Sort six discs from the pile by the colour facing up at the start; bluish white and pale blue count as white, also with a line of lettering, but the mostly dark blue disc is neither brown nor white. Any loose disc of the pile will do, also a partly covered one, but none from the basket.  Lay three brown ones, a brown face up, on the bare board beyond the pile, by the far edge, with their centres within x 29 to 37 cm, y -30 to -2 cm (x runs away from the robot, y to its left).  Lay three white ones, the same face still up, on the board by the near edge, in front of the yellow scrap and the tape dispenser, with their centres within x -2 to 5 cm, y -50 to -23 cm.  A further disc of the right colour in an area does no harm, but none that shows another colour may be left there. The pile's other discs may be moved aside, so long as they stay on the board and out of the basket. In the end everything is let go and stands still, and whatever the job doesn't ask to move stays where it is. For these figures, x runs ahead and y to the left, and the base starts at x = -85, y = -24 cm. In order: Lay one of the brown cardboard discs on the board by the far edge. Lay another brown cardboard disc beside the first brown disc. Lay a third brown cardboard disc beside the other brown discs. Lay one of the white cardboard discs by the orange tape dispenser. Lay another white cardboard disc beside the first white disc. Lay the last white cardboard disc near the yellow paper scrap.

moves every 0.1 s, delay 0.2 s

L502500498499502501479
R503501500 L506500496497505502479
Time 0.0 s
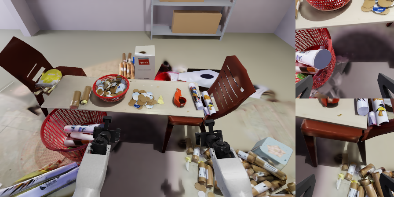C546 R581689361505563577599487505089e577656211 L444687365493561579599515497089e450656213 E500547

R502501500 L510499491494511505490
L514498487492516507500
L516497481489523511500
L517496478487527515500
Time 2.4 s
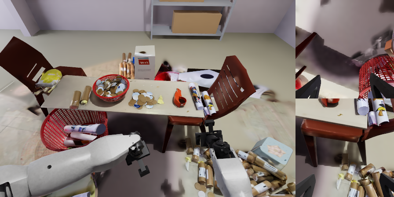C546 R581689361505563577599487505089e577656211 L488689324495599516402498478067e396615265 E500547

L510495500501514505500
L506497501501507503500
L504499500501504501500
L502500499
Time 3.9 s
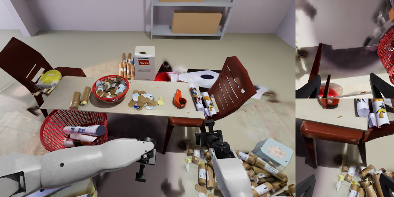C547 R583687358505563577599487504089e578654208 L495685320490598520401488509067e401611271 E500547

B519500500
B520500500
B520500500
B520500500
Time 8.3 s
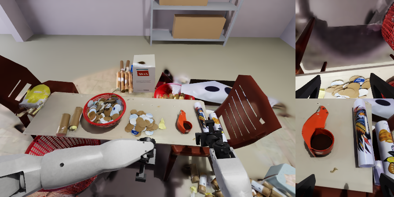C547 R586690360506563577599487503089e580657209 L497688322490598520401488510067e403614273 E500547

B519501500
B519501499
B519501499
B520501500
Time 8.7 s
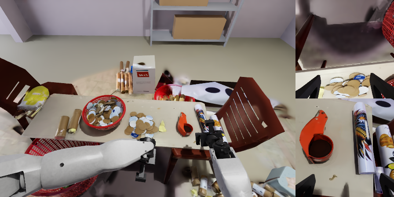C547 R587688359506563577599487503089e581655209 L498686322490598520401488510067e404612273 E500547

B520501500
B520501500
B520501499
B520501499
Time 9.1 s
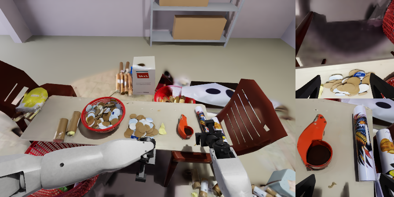C546 R587687363506563577599487503089e581654212 L498685325490598520401488510067e404611276 E500547

B519501500
B519501500
B519501500
B520501500
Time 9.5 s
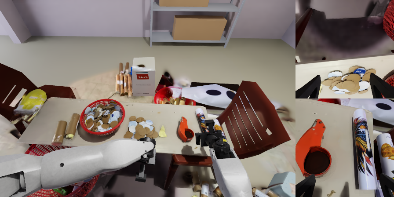C546 R583686363505563577599487504089e578653213 L495684325490598520401488509067e401610275 E500547

B520501500
B520501499
B520501499
B520501500
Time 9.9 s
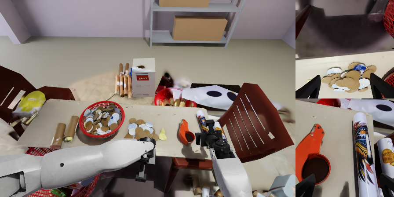C547 R584688359506563577599487503089e577655209 L495686322490598520401488510067e401612273 E500547

B519501500
B519501499
B519501499
B520501499
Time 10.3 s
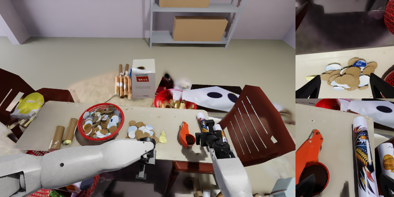C546 R584685363505563577599487504089e579652213 L495683325490598520401488510067e401609276 E500547

B520501500
B520501500
B520501500
B519501500
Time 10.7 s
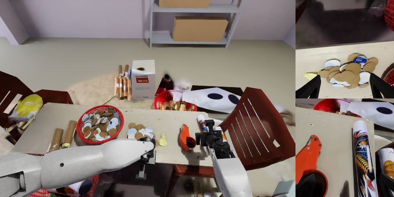C546 R580688360506563577599487503089e574655210 L491686323490598520401488510067e397612273 E500547

B519501499
B519501499
B520501500
B520501500
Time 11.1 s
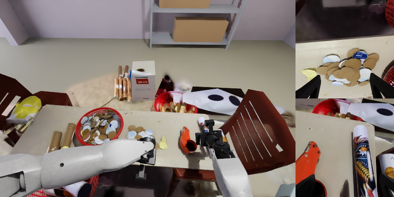C547 R583688358506563577599487503089e576656207 L493687320490598520401488510067e399613272 E500547

B520501500
B520501499
B519501499
B519501500
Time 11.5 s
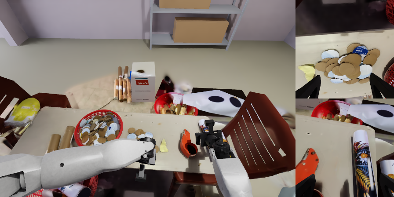C546 R583687359506563577599487503089e576654208 L494685322490598520401488511067e399611273 E500547

B519501500
B519501500
B520501500
B520501499
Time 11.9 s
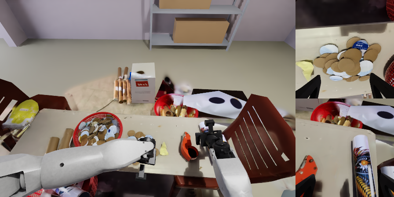C546 R585684360504563577599487505089e582652210 L497683321490598520401488508067e404609271 E500547

B520501499
B520501500
B520501500
B519501500
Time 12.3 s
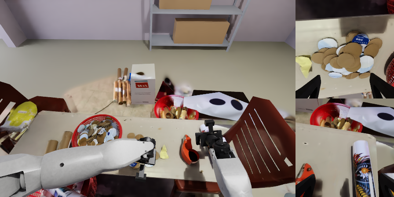C546 R583685360506563577599487503089e577652210 L494683323490598520401488510067e400609274 E500547

B519501499
B519501499
B520501500
B520501500
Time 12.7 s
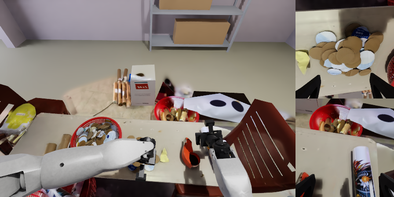C547 R582688358506563577599487503089e576656208 L494687320490598520401488510067e399612271 E500547

B520501500
B520501500
B515501499
B509501500
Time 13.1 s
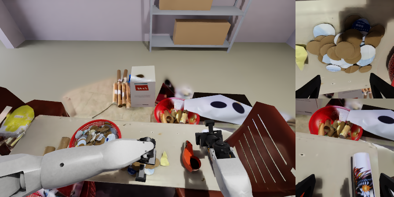C546 R584681364506563577599487503089e577649213 L495680326490598520401488510067e400606277 E500547

hold
hold
hold
hold
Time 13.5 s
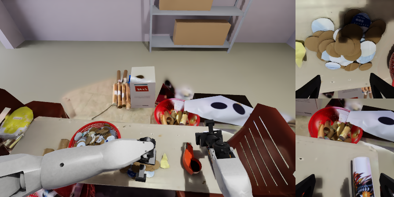C547 R584687357506563577599487503089e577655207 L495686320490598520401488510067e401612271 E500547

L500505503
L500511504
L499526508499499501500
L500538509
L499542507
L499539504
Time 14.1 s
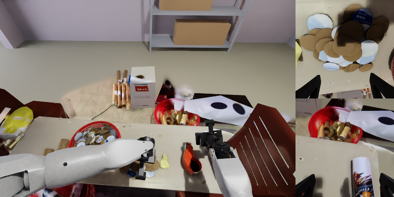C547 R584687357506563577599487503089e577655207 L494692323490597520401488509067e402613271 E500547

L498531504
L499525504
L500516502
L502511500
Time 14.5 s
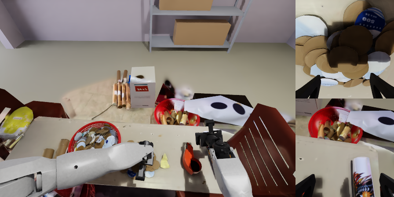C547 R584687357506563577599487503089e577655207 L493706326489598519401487509067e406617270 E500547

L502506499
L503503499
L502501499
hold
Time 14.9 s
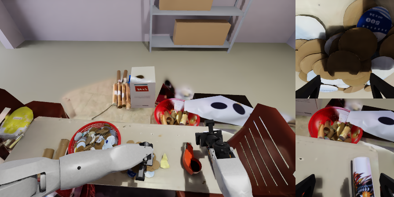C547 R584687357506563577599487503089e577655207 L493709326489598519401487509067e408618270 E500547

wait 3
L500506499
L499512500501501500500
L499514500
L499512499
L500508501
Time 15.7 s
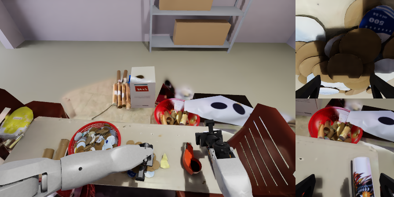C547 R584687357506563577599487503089e577655207 L492713326489597520401487510067e408619270 E500547

L500505502
L500502501
Le501504496
Le501504496
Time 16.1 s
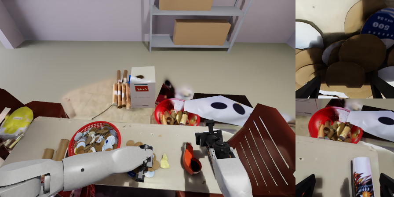C547 R584687357506563577599487503089e577655207 L492715327489597520401487510067e409620269 E500547

L501501498
L500500500500500500479
L500498502500499500479
L500499502500499500490
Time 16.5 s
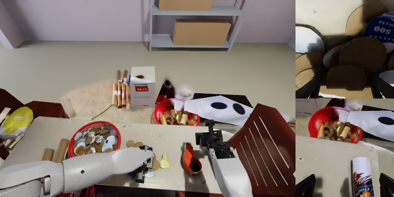C547 R584687357506563577599487503089e577655207 L493716326490597520401487510057e409621268 E500547

L500500500500500500494
L500500500500500500493
L500500500500500500493
L500497500
L501494499
L500487498
L501482496
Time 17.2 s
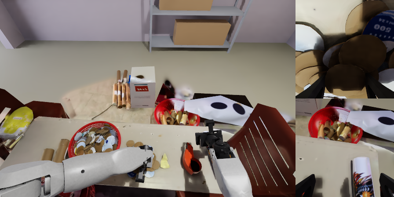C547 R584687357506563577599487503089e577655207 L493715326489597520401487510054e409621269 E500547

L500487498
L496495501500499501504
L495501501500499501490
L497501500
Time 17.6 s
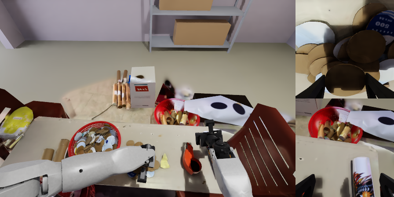C547 R584687357506563577599487503089e577655207 L495710325490597520401488511054e409620269 E500547

L497501500500500500504
L497501500
L497501500
L498500500500500500490
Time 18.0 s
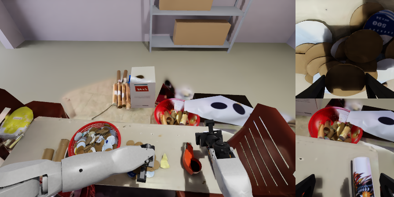C547 R584687357506563577599487503089e577655207 L495710325490597520401487510054e409620269 E500547

hold
L500500500500500500504
hold
hold
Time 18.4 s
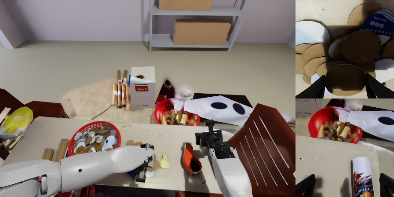C547 R584687357506563577599487503089e577655207 L494710325489597520401487510054e408619269 E500547

L503499505500500500490
L505497510
L510495525500498499504
L518492538500497498500
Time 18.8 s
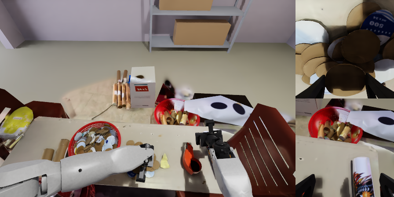C547 R584687357506563577599487503089e577655207 L493711326488597520401486510054e410619270 E500547

L527492554501491494500
L532494561501486491490
L530497561501484491490
L529499557501485492504
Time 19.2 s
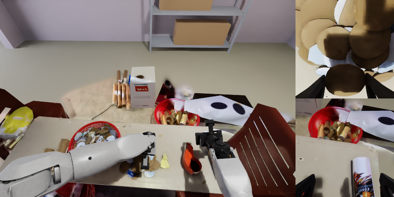C547 R584687357506563577599487503089e577655207 L500709345493598518400494497054e419620276 E500547

L528500551501487493500
L526499547500488493500
L524500540500489493490
L521502536500489494490
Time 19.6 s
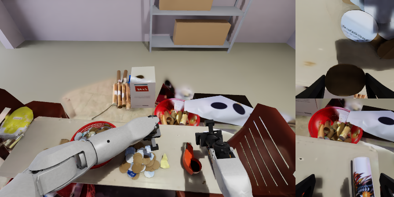C547 R584687357506563577599487503089e577655207 L509709367500598518403504477054e436621283 E500547

L515512523500493497504
L512521513
L507523503
L504521498499501500490
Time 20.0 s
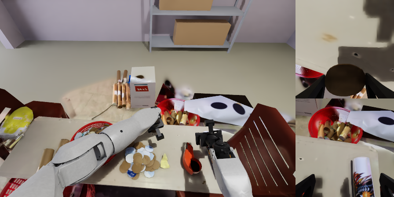C547 R584687357506563577599487503089e577655207 L513711378504598520406511467054e448620287 E500547

L504513498
L501508499500500501504
L503503499500500501514
L505501499500501500510
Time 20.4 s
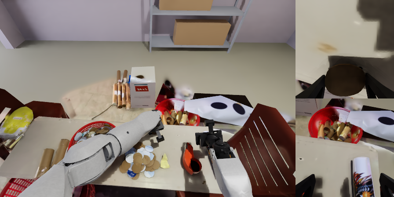C547 R584687357506563577599487503089e577655207 L513719379504598519406510466054e454621287 E500547

L504501499500501500506
L503500499
L502500499
L503500499
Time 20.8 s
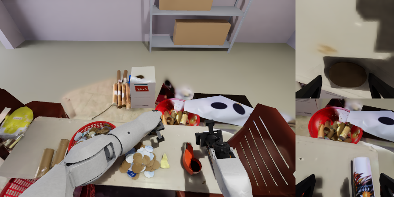C547 R584687357506563577599487503089e577655207 L514719378504598519406510467064e455621287 E500547

L502500499
L502500499
hold
hold
L500495500
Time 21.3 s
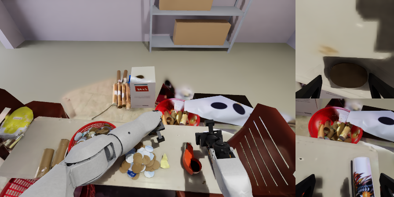C547 R584687357506563577599487503089e577655207 L515719378504598519406510467064e454621287 E500547

L500489500
L496477492501501500500
L490470484501502501500
L475478473502503503500
L473493475501502503500
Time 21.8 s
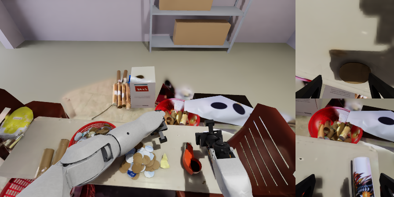C547 R584687357506563577599487503089e577655207 L518713375504598520405510471064e450621286 E500547

L471500464501505504500
L478502470501504504500
L482497460501506503500
L480498474501503503500
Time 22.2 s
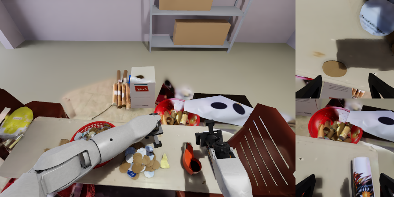C547 R584687357506563577599487503089e577655207 L509708362501598522403506478064e432621281 E500547

L477495462502506504500
L468496453503506506500
L466495442502508506500
L467499447501507506500
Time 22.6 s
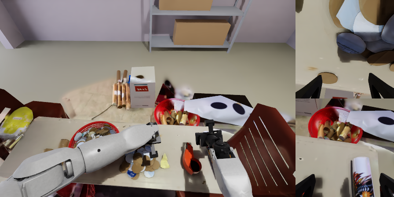C547 R584687357506563577599487503089e577655207 L503705347498597526401502486064e419621275 E500547

L470497456502506505500
L476499466502505504500
L480502473502504503500
L486511488e491503487
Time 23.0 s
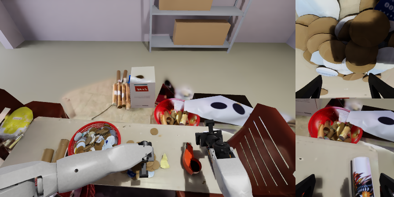C547 R584687357506563577599487503089e577655207 L494705329494596528400495496064e406620267 E500547

L491517500
L494517501
L497510503
L501502504
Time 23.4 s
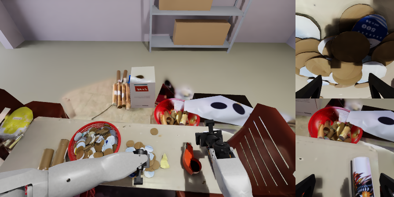C547 R584687357506563577599487503089e577655207 L487711325491595529400491497064e402620262 E500547

L502500502
hold
hold
hold
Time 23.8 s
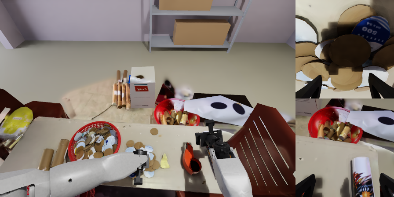C547 R584687357506563577599487503089e577655207 L488711325492595529400492498064e403620262 E500547

hold
L499505503501500499500
L499510504502500499500
L498512503
L500511501
L502508500
L501506499
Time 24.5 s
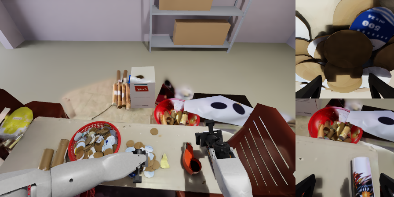C547 R584687357506563577599487503089e577655207 L487714328493595531400493498064e403621262 E500547

L501504499
L501503498
L501502498
L501502498
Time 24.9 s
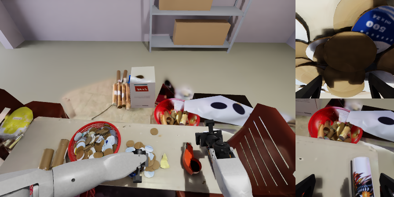C547 R584687357506563577599487503089e577655207 L487715328493595531400493498064e404621262 E500547

L501502497500500499483
L500501498500499500483
L500501498500499500492
L500500499500500500494
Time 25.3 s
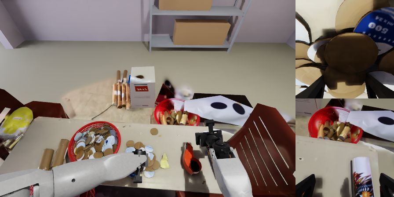C547 R584687357506563577599487503089e577655207 L488716328493595531400494497054e404621262 E500547

L500500499500500500494
L500500500500500500494
L500498501500500500504
L500497503
L499494509
L499492514
L500488516
L500486518
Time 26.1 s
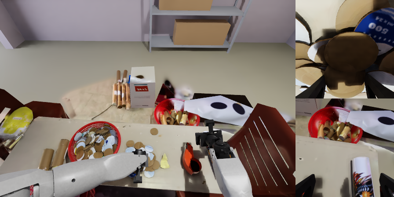C547 R584687357506563577599487503089e577655207 L488716329493595531400494498053e404621263 E500547

L501481519
L501478518
L501485512
L501493506
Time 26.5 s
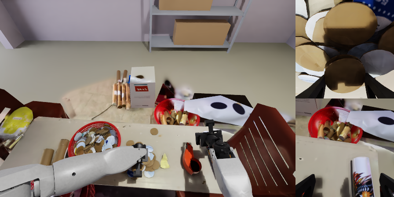C547 R584687357506563577599487503089e577655207 L488711334493595531400493497053e404620265 E500547

L500498501
hold
hold
hold
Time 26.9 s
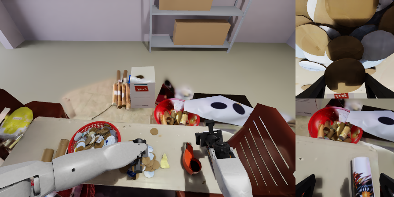C547 R584687357506563577599487503089e577655207 L488707337493594532400494497053e405618267 E500547

hold
L501499505
L501498509
L505497522
L509496533500498499500
L513496547497491495500
L517496555495485492500
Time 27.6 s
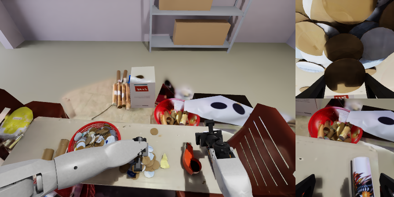C547 R584687357506563577599487503089e577655207 L488708342492595530400492496053e409619270 E500547

L516498557495484492500
L516500552494486493500
L515502545494487493500
L515502542496488494500
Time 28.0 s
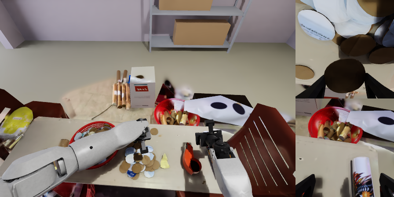C547 R584687357506563577599487503089e577655207 L492708361496598522403501477053e420620277 E500547

L513505535496490495500
L512509530496491495500
L509515518498495497500
L506520508
